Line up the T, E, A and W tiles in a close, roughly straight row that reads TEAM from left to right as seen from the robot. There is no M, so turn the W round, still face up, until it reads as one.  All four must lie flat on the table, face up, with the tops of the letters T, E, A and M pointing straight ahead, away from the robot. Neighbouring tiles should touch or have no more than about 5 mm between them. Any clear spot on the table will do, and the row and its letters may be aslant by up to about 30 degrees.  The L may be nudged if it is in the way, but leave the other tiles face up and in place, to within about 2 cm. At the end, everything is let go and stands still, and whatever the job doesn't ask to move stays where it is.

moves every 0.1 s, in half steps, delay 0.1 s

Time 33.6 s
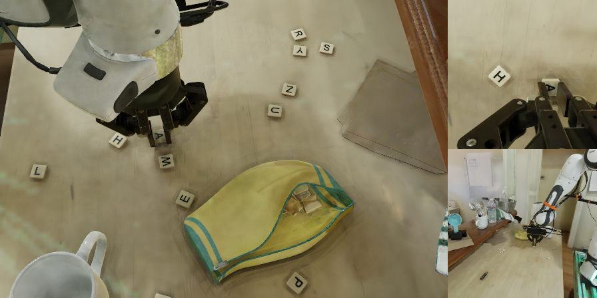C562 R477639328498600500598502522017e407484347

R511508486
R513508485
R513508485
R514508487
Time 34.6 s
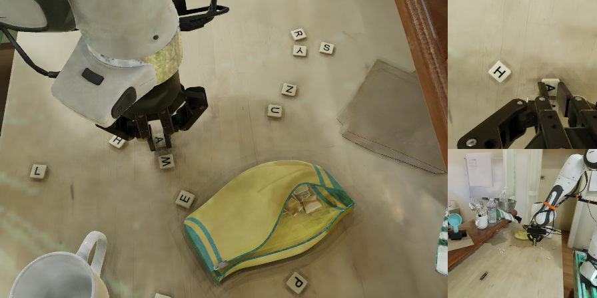C562 R478639326499600500598501520017e408485346

R508508494
R505506497
R502502499
hold
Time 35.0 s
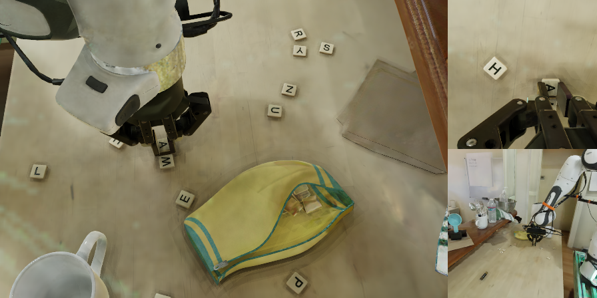C562 R479640325499600500598501521017e409485346

hold
R499496503
R499496503
R499496503
R499496503
R499496503
R499496503
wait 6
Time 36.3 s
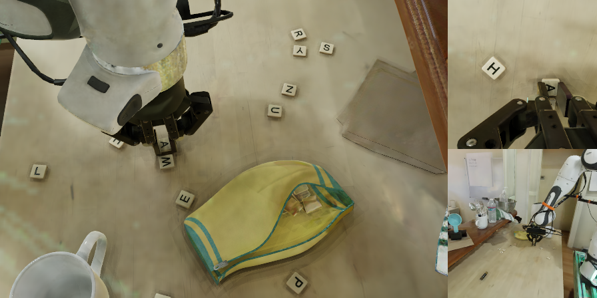C562 R479640325500600500598500521017e409485346

R496500500
R496500500
R496502502
R496502502
R496502502
R496502502
R496502495
R496504491
R498504492
R499502494
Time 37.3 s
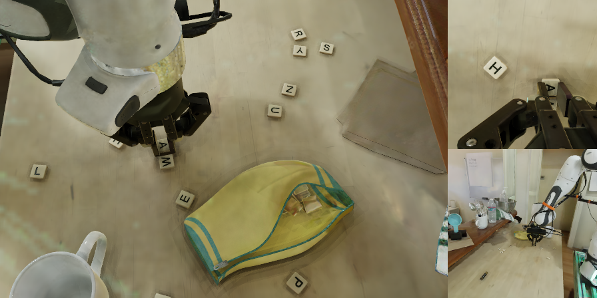C562 R479640325500600500598500520017e409485346

R500502496
hold
hold
hold
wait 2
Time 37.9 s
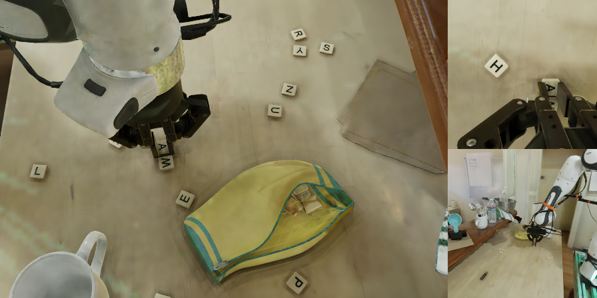C562 R479640325500600500598500521017e409485346

R502502499500498500518
R502502499500498500518
R502502499500500500518
R502502499500500500510
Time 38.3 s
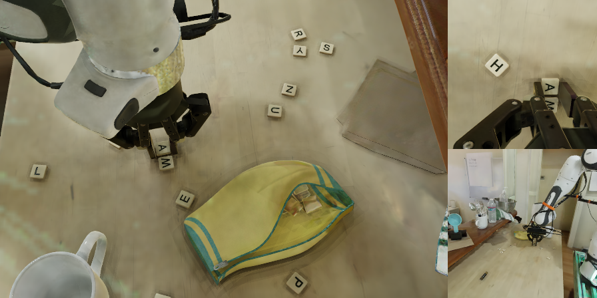C562 R479640325500600500598500521034e409485346

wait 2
R502488499
R502474499
R505466491500488500500
R507460481500478500500
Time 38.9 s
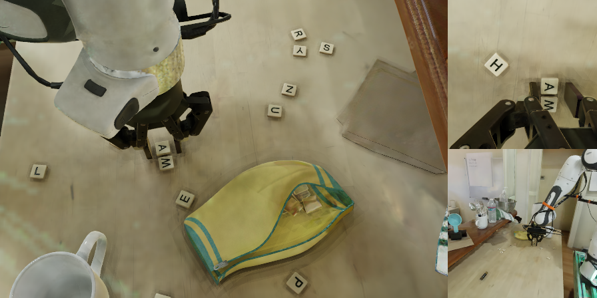C562 R479639324500600500597500523035e408485346

R510464471501464502500
R513468463501456502500
R515478457499450503500
R518486458499446503500
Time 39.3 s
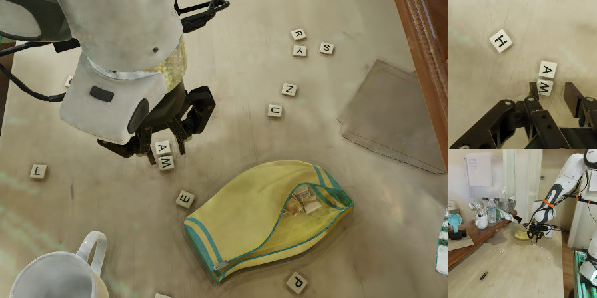C562 R481635319501600500589499545035e406484345

R518490458500446504500
R520496459500444504500
R522502458500444504500
R522508458500444504500
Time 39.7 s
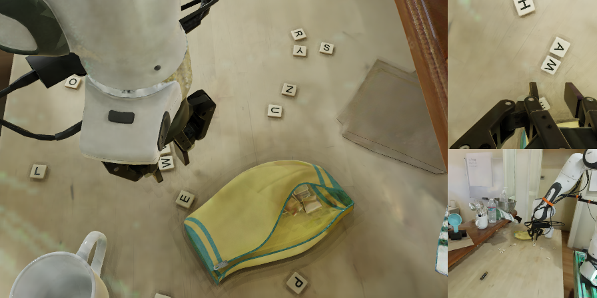C562 R483633313502600499576499566035e407485343

R517510472500460504500
R516516479500468504500
R516520483500474504500
R515520486500476504500
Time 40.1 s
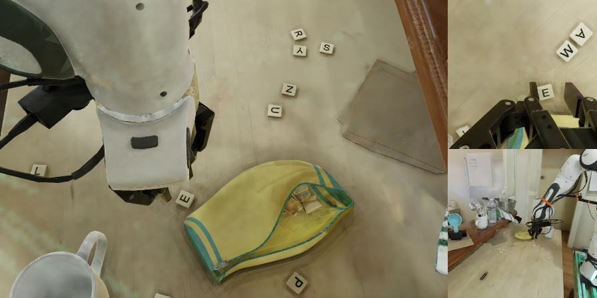C562 R484635309501600499561500579035e409486341

R514522489502484504500
R512522492502490504500
R512520497
R513520498
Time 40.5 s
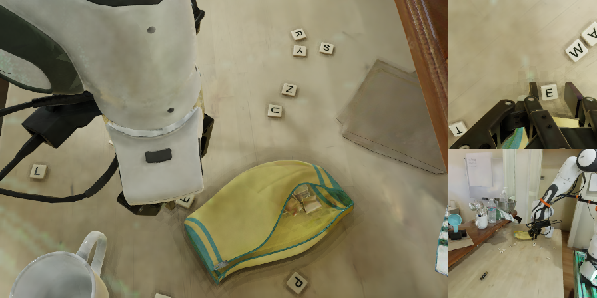C562 R484637308500600500557500582035e412487340

R513520500
R513516498
R513514498
R514510498
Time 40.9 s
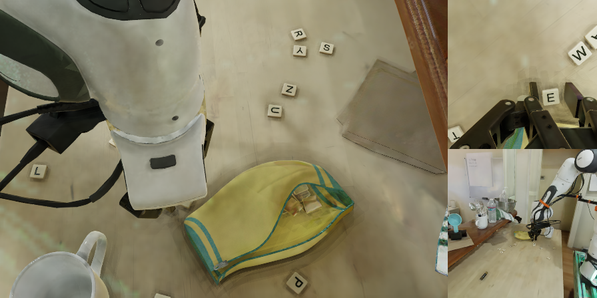C562 R484639308499600501556500583035e413488339

R514508498
R514506498
R514504498
R514504498
R514504498
